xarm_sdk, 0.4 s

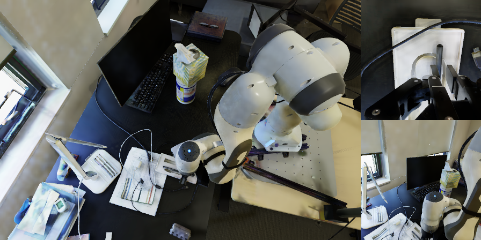R 358 269 33, 0 0 -100, 8 100 0, 17. Camera 340 475 1015, 10 -44 -89, -98 -22 0
arm.set_servo_cartesian([358.2, 269.0, 32.6, 179.8, 0.1, 175.4])
arm.set_gripper_position(162)

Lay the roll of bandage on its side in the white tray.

arm.set_servo_cartesian([354.8, 292.0, 83.9, 179.9, 0.0, 175.2])
arm.set_gripper_position(170)
